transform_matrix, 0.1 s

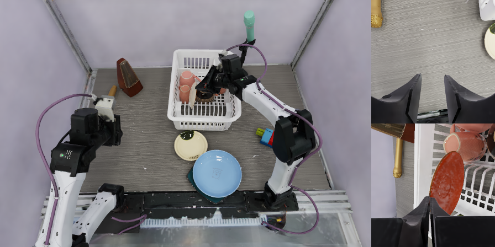R 434 -30 211, 57 62 -54, 4 -68 -73, 3. L 197 272 267, 76 -12 -64, -16 -99 0, 33. Camera -176 16 958, 50 1 -87, -1 -100 -2
right matrix: 0.819 0.045 0.572 0.434 -0.395 -0.680 0.618 -0.030 0.417 -0.732 -0.539 0.211; gripper: 0.003
left matrix: 0.628 -0.164 0.761 0.197 -0.107 -0.986 -0.125 0.272 0.771 -0.003 -0.637 0.267; gripper: 0.033

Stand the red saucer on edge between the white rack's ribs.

right matrix: 0.820 0.042 0.570 0.434 -0.393 -0.684 0.615 -0.031 0.415 -0.729 -0.545 0.192; gripper: 0.000
left matrix: 0.628 -0.163 0.761 0.197 -0.106 -0.987 -0.124 0.272 0.771 -0.002 -0.637 0.266; gripper: 0.032
